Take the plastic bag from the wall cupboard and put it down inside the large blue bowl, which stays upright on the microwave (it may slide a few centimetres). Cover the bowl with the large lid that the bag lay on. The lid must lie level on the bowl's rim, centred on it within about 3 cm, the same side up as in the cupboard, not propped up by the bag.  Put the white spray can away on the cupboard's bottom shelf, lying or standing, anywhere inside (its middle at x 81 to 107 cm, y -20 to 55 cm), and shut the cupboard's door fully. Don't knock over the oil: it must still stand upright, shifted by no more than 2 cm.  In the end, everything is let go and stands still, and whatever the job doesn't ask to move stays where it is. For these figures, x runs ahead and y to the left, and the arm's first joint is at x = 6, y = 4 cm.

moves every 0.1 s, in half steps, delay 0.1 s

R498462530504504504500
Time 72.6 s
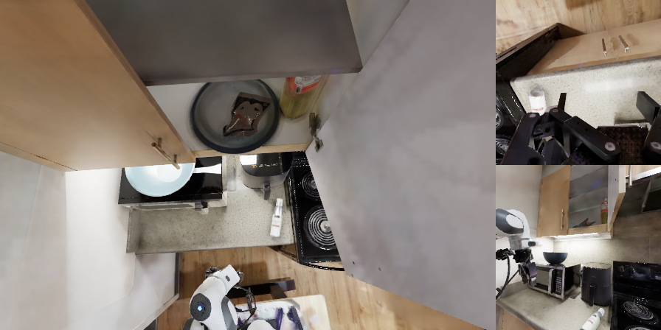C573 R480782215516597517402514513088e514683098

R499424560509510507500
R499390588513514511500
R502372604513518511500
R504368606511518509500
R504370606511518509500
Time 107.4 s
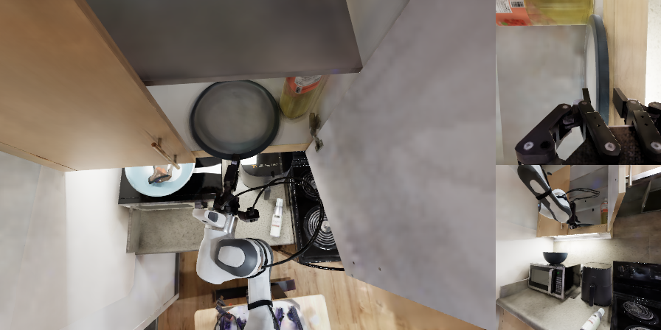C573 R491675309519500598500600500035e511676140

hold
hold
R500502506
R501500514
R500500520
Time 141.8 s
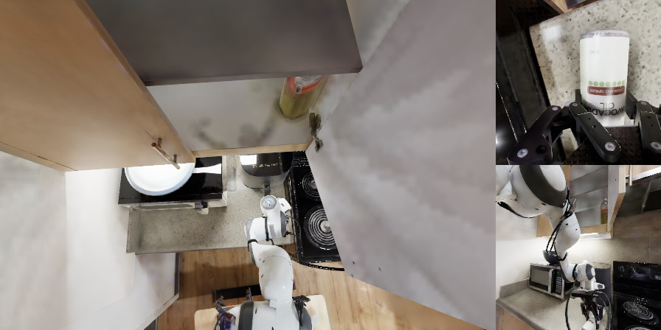C573 R541838268521596480404524515054e520697188

R484376503510498501490
R480348504516496501490
R476332504522494502490
R472332498526492504490
R469334494530490504490
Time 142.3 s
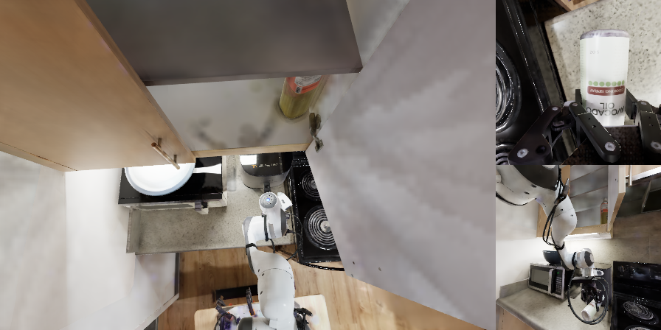C573 R539817273522597488404524517054e519690179

R467338493535490505490
R465342495537488505490
R466344499539488505490
R464346505541486505490
R465348509541486507490
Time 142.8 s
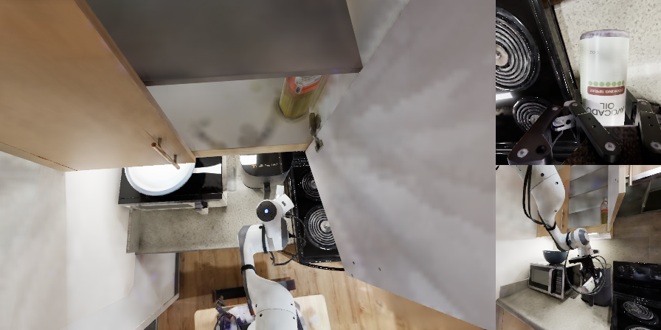C573 R535782277523597511404521517054e517679157

R463348511541486507490
R461350513541486507490
R461350515541486507490
R459350517541486507490
R458350521543486507490
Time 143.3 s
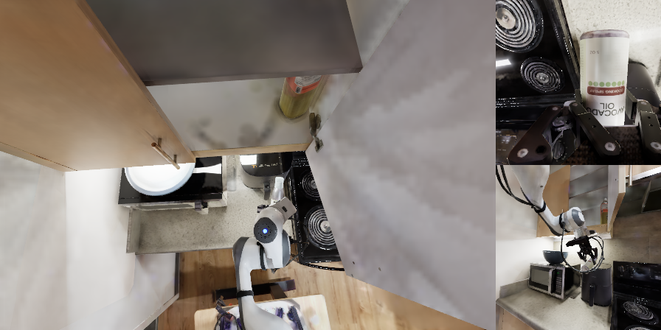C573 R531753280521592534403517515054e516676140

R456350528545484508490
R453350534545484508490
R451348540547484508490
R449348546547484508490
R448346552549484508490
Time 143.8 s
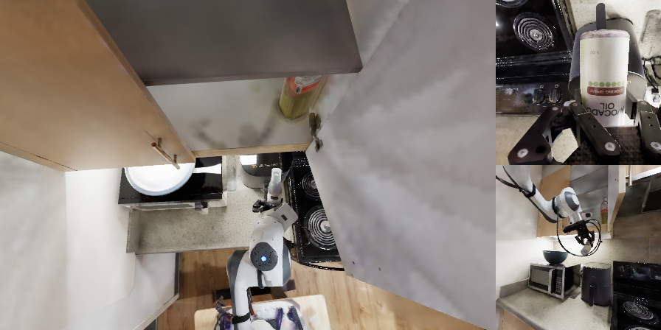C573 R525727285517582555402512513054e516675130

R446346554549484508490
R446346556549484508490
R446346556549484508490
R448346556549484508490
R448344556549484506490
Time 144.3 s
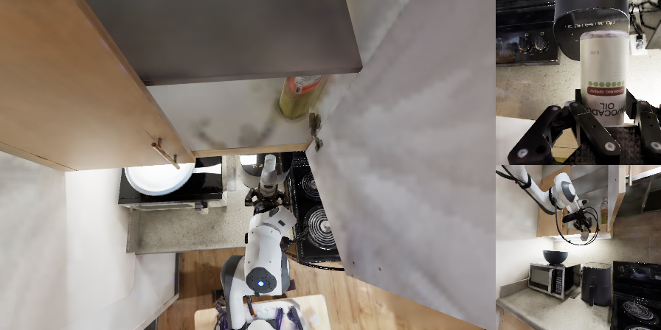C573 R517699293510563577401506508054e515675127

R450342558551484506490
R449342562551484506490
R449344566551484506490
R452352574547484506490
R454360582545484506490
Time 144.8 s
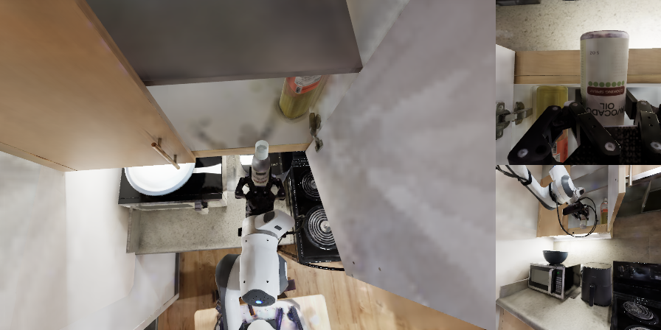C573 R508671300503538592400502502054e515675130

R461386593539488505490
R468410605532490503490
R476438598524492502490
R478460606518494503490
R482472604514494503490
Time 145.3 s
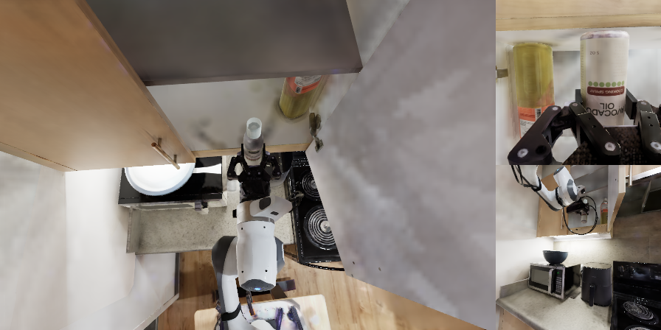C573 R503655313498522597400501497054e515676143

R484478598512494501490
R485480583512496501490
R486484571512496501490
R485486559510496501490
R486486551510496501490
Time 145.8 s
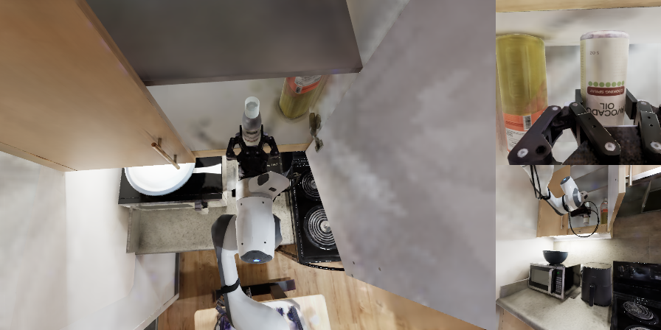C573 R502654326497520598400500496054e515679157

R488488545508496501490
R487490539508496501490
R489492537508498499490
R489492535508498499490
R489492533506498500490
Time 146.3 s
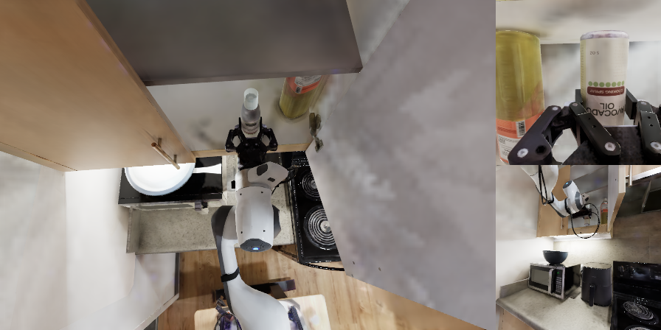C573 R501654332496519598400500496054e514681163

R490492529506498500490
R492492523506498500490
R493494517
R493494513
R493494511
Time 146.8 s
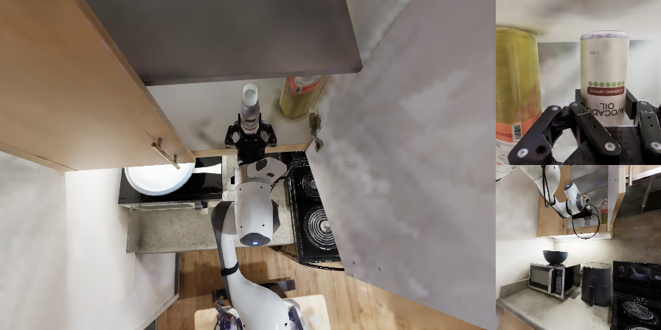C573 R501654334496518598400500496054e514682166

R493494511
R495496508
R497496508
R500496504
R500496502
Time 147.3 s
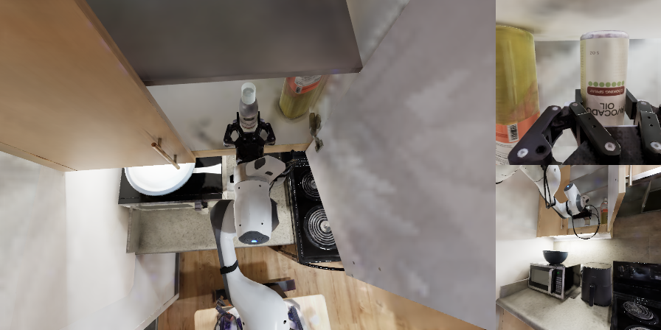C573 R500654336495517598400500495054e514683167

hold
hold
hold
hold
hold
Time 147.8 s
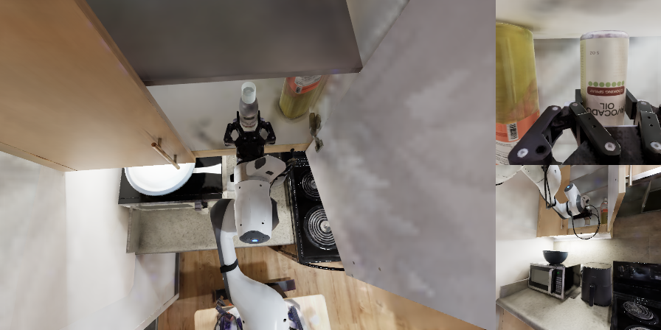C573 R500653336495516599400500495054e514683168

hold
R500512500
R500520502
R500524502
R500528502
R500530502
R500530500
R500528498
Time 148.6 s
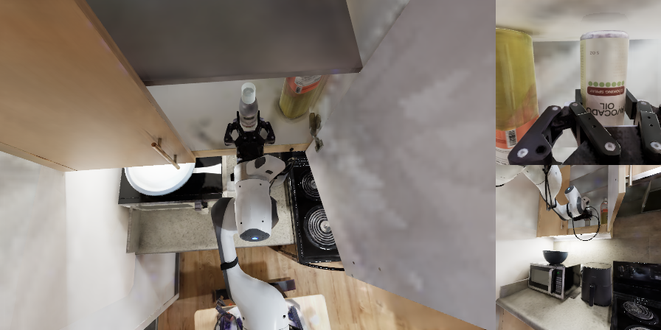C573 R500656337495516599400500495054e514683168

R500528496
R502522494
R501518492
R501514492
R501512492
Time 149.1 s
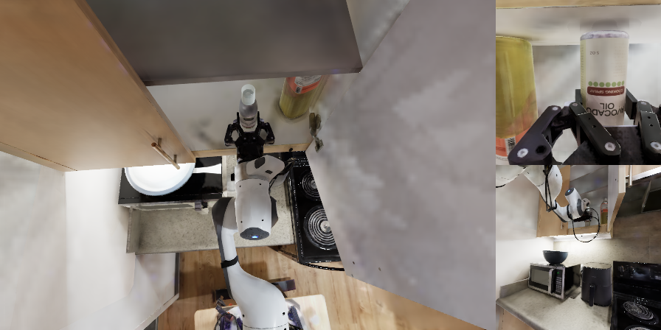C573 R500658338495515599400500495054e514684169

R501512492
R501512492
R501510492
R501506490
R501502490
R501500490
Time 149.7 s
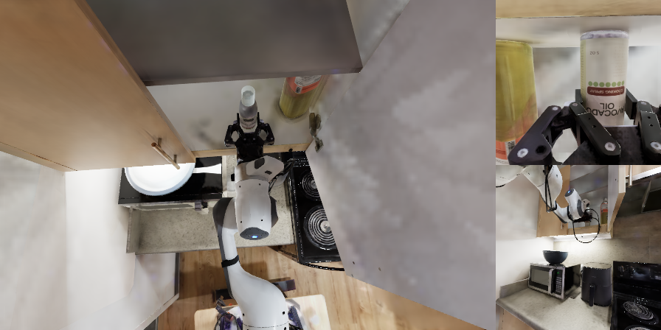C573 R500659337495515599400500495054e514683168

R502500494
hold
hold
hold
hold
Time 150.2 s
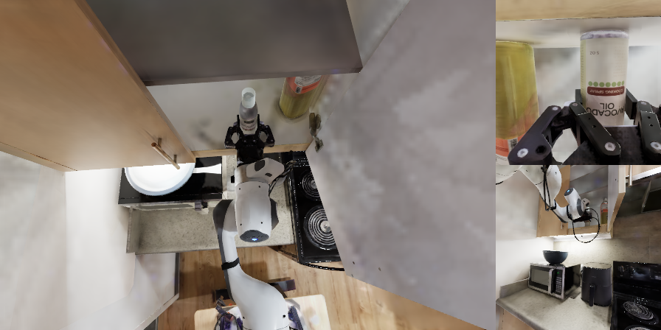C573 R500659336495516599400500495054e514683167

hold
R500500502500500500526
R500500502500500500526
R500500502500500500526
R500500502500500500519
R500502504500500500509
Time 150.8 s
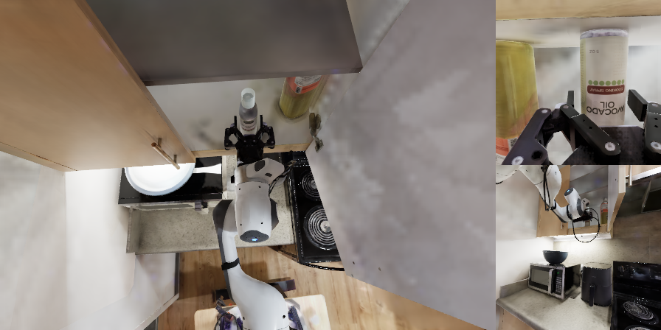C573 R500659336495516599400500495080e514683167

R500502504
R500502504
R500502504
R500502504
R500502504
R500502504
R500502504
R502496474500500500505
R504490444500500500505
R505484415
R505486417
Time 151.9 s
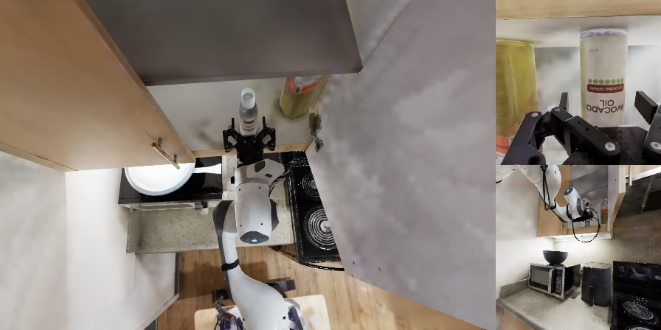C573 R500658335495516599400500495085e514682165

R511482405
R514480401
R518478394
R529462381498502500490
R538448371498502500490
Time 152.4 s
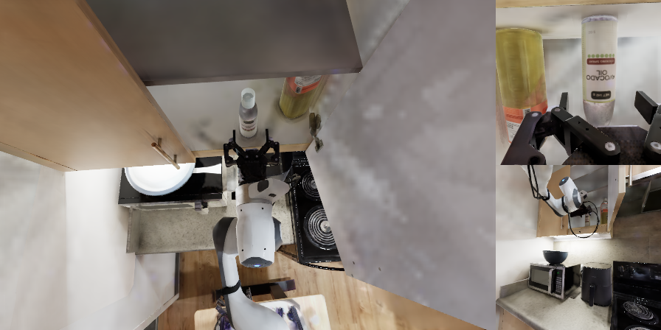C573 R502652321496514599400499496083e515678152

R548434366498502498482
R554426365498502498489
R552422369498500498482
R548422374498500498490
R546422378496498496482
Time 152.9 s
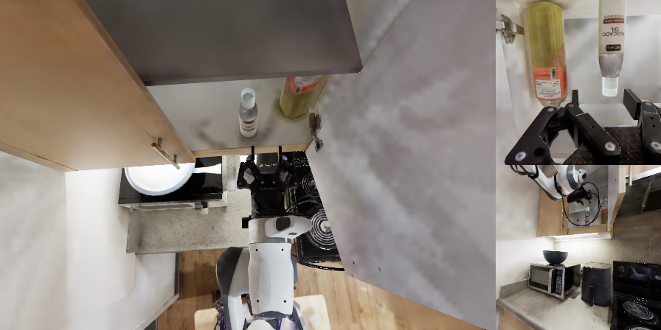C573 R513632299499511599400499500053e517675133

R545422382496498496489
R543420384498498498481
R543414388500498498489
R541408390500498498481
R542406394500496496490
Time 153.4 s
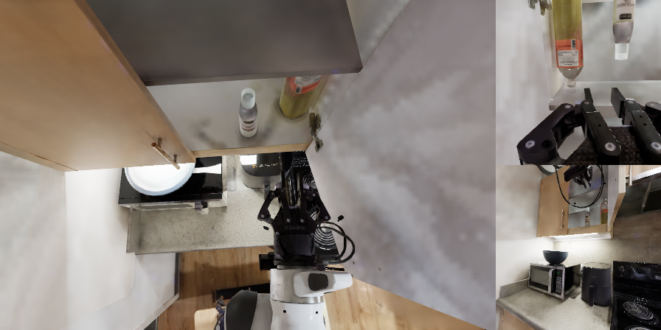C573 R524615278502509600400499503028e520676120

R542404396500496496482
R540402399500496496490
R540400401500496498482
R538398403500496498489
R521428434500494496492
